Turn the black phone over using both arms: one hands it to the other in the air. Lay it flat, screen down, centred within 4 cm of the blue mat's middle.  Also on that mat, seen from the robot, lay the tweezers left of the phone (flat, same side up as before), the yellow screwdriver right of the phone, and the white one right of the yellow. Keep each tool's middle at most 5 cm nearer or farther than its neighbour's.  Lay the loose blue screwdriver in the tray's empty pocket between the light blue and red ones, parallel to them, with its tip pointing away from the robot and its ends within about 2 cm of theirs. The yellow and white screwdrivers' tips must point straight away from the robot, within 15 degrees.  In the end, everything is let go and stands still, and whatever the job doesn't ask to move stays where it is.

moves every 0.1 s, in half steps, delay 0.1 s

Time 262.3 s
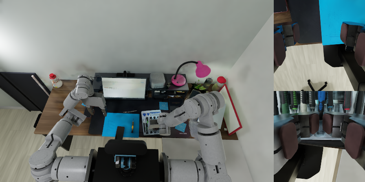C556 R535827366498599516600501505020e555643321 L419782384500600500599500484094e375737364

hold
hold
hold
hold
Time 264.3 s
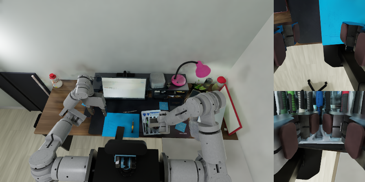C556 R536826369499599516600501504020e558643323 L419782384500600500599500484094e375737364

R501498504
R500500506
R500500506
R499500504
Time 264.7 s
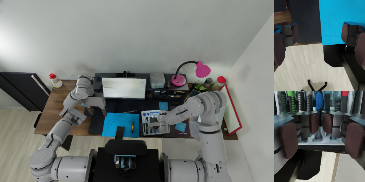C556 R536826370499599516600501504020e559644324 L419782384500600500599500484097e375737364

R500500506
R500500506 L500500500500500500505
R499500504
R499500504
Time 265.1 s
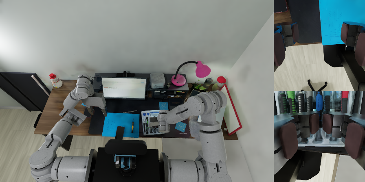C556 R536826371499599516600501504020e560644325 L419782384500600500599500484094e375737364

R500500506 L500500500500500500506
R500500506
R500500506
R500500506 L500500500500500500507
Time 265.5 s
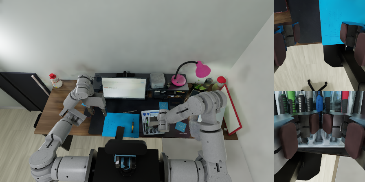C556 R536826372499599516600501504020e560644325 L419782384500600500599500484094e375737364

R500500506
R499500504
R500500506 L500500500500500500505
R500500506
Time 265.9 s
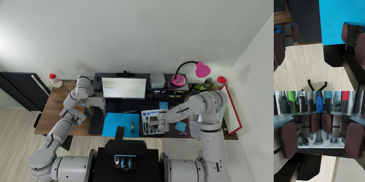C556 R536826373499599516600501504020e561645326 L419782384500600500599500484095e375737364

R499500504
R499502504 L500500500500500500505
R500502506
R500502506
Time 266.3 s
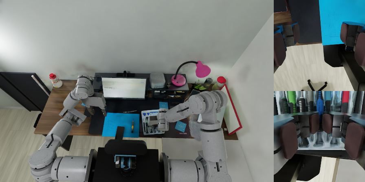C556 R535826374499599516600501504020e562645327 L419782384500600500599500484094e375737364

hold
R500502503
R500502506
R500502506
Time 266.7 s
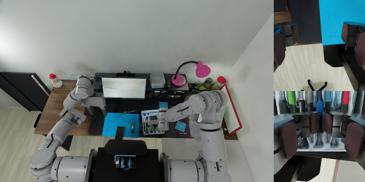C556 R535826375499599516600501504020e562646327 L419782384500600500599500484097e375737364

R500502503
R500502503 L500500500500500500505
R500502503
R500504503
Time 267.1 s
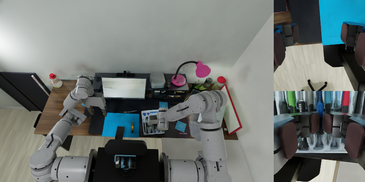C556 R535827375499599516600501504020e562646328 L419782384500600500599500484093e375737364

L500500500500500500506
R500500500
R500500500
R500498500 L500500500500500500507
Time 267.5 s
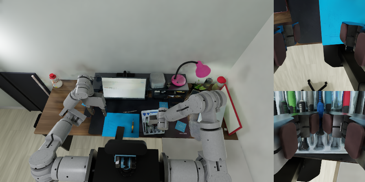C556 R535827375498599516600501504020e562646328 L419782384500600500599500484094e375737364

R500496500
hold
R501500499 L500500500500500500505
R501500496
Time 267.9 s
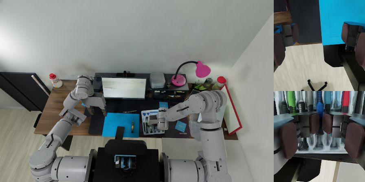C556 R535827375499599516600501504020e562646328 L419782384500600500599500484095e375737364

R501500496
R501498496 L500500500500500500505
R500498497
R499500496
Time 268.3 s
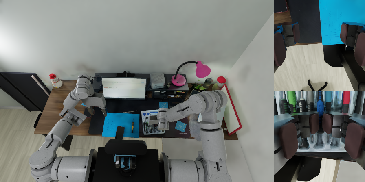C556 R535827375498599516600501505020e562646328 L419782384500600500599500484094e375737364

R500500494
R501500496
R501500496
R501500496
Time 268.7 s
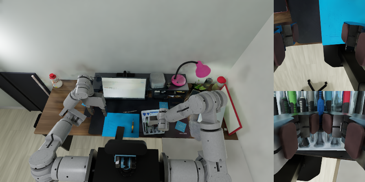C556 R535826374498599516600501505020e562645327 L419782384500600500599500484097e375737364

R500500497
R499500496 L500502500500500500505
R500500494
R501500496
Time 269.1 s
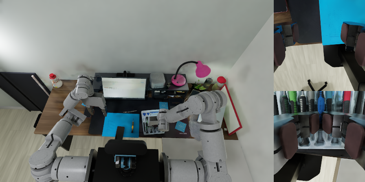C556 R535826373498599516600501505020e561645326 L419782384500600500599500484093e375737364

R501500496 L500500500500500500506
R501500496
R501500496
R500500497 L500500500500500500507
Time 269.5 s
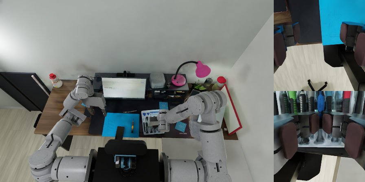C556 R535826372498599516600501505020e560645325 L419782384500600500599500484094e375737364

R500500494
R500500494
R501500496 L500500500500500500506
hold
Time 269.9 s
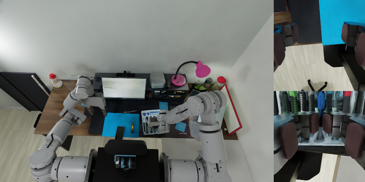C556 R535826371498599516600501505020e559644325 L419782384500600500599500484095e375737364

R501500496
R500500494
R500500494
R501500496
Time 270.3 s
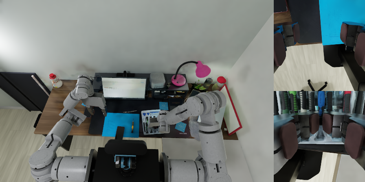C556 R535826370498599516600501505020e559644324 L419782384500600500599500484094e375737364

R501500496e506498500
hold
R500500497
R500500494
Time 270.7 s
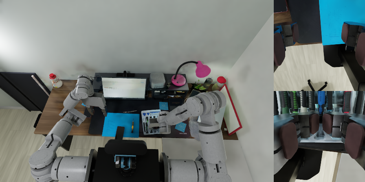C556 R535827369498599516600501505020e558644324 L419782384500600500599500484097e375737364

R500500494
R501500496 L500500500500500500505
R500500494
hold
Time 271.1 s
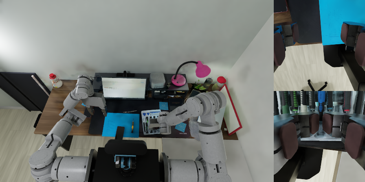C556 R535827368498599516600501505020e558643323 L419782384500600500599500484094e375737364

R500500497 L500500500500500500506
R501500496
R501500496
R501500496 L500500500500500500507
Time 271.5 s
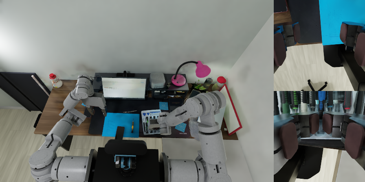C556 R535827367498599516600501505020e557643322 L419782384500600500599500484091e375737364

R500500494
hold
L500500500500500500506
hold
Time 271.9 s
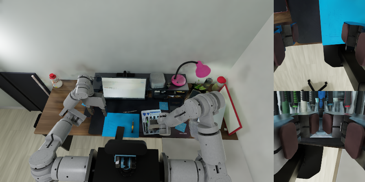C556 R535827366498599516600501504020e555643321 L419782384500600500599500484096e375737364

hold
hold
hold
hold
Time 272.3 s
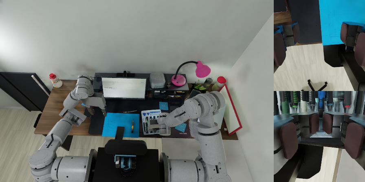C556 R535827366498599516600501504020e555643321 L419782384500600500599500484094e375737364

hold
hold
hold
hold
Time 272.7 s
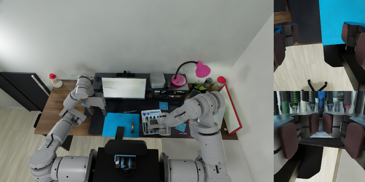C556 R535827366498599516600501504020e555643321 L419782384500600500599500484097e375737364

hold
L500500500500500500505
hold
hold
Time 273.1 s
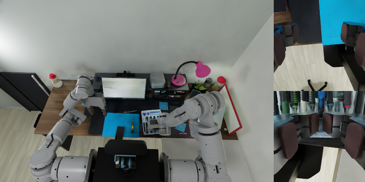C556 R535827366498599516600501504020e555643321 L419782384500600500599500484094e375737364

L500500500500500500506
hold
hold
L501500499500500500507
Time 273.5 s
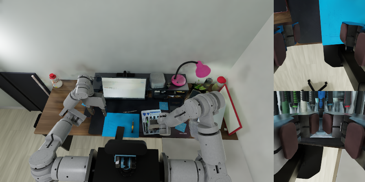C556 R535827366498599516600501504020e555643321 L419782384500600500599500484094e375737364

hold
hold
L500500500500500500505
hold
